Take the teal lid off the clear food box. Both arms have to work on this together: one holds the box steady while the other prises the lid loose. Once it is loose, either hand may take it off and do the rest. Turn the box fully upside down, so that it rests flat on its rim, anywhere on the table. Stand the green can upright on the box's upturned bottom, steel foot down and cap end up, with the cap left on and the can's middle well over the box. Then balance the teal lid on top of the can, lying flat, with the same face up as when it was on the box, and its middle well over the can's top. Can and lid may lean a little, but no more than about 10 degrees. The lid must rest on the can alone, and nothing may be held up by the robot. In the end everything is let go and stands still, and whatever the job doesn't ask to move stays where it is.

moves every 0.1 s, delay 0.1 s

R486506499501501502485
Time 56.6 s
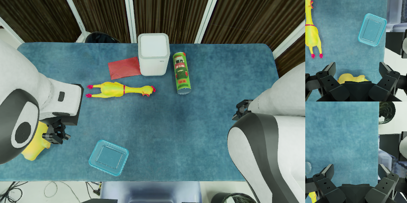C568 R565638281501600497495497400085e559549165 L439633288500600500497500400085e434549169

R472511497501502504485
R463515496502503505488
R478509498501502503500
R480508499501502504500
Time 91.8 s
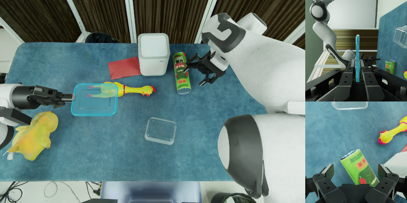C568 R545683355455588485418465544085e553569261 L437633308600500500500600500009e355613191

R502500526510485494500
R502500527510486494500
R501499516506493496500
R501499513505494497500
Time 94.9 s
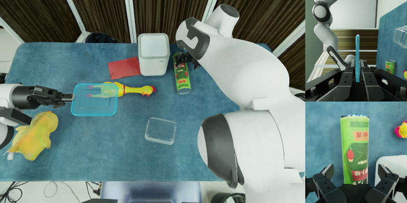C568 R540688372475597499403475495085e547576265 L437633308600500500500600500009e355613191

R495517501
R496512501
R496514501
R497511502
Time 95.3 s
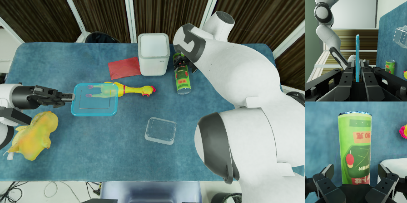C568 R539696371475597498403475495085e547579267 L437633308600500500500600500009e355613191

R498507502
R498506502
R498509501
R498510501
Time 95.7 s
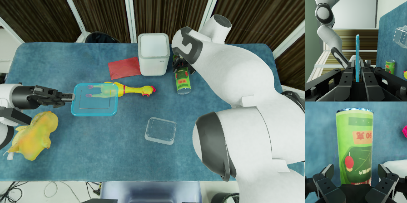C568 R538699371475597498403475495085e546581268 L437633308600500500500600500009e355613191

R498508501
R498507501
R498505502
R499503502500499501460
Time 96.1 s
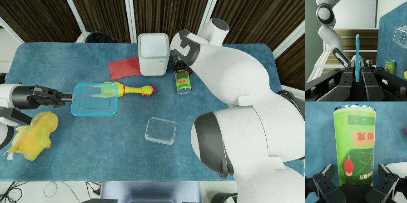C568 R537702371475597498403475495085e546582269 L437633308600500500500600500009e355613191

R499502502500499501460
R500502501500500501460
R500502501500500500460
R500501501500500500460
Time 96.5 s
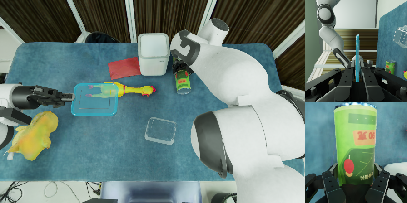C568 R537702371474597498404474494064e546583269 L437633308600500500500600500009e355613191

R500501501500500500460
R499486497504498502460
R499472492508496504490
R500459482511494507490
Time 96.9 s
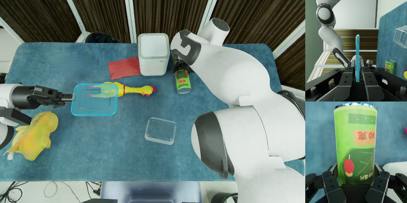C568 R537700371473596501404473491064e547580267 L437633308600500500500600500009e355613191

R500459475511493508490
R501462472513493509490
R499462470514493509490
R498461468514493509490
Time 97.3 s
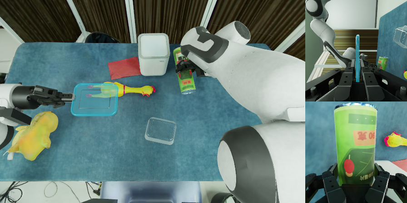C568 R537682362461591514410465476064e552563254 L437633308600500500500600500009e355613191

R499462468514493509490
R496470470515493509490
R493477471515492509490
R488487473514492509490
